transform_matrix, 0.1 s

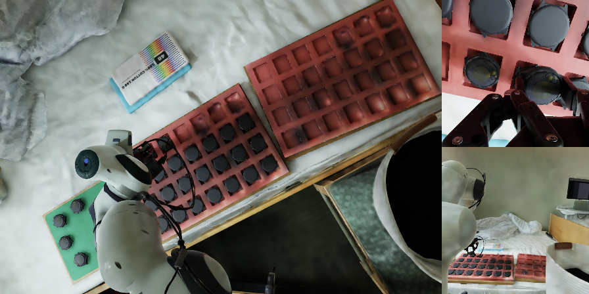R 471 -511 81, 3 -8 -100, 73 69 -3, 46. Camera -6 -457 1137, 20 -8 -98, -98 -2 -20
matrix: -0.686 0.727 0.032 0.471 0.723 0.686 -0.080 -0.511 -0.080 -0.031 -0.996 0.081; gripper: 0.046

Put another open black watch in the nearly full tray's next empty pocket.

matrix: -0.619 0.785 0.041 0.411 0.783 0.620 -0.055 -0.549 -0.068 -0.002 -0.998 0.092; gripper: 0.005
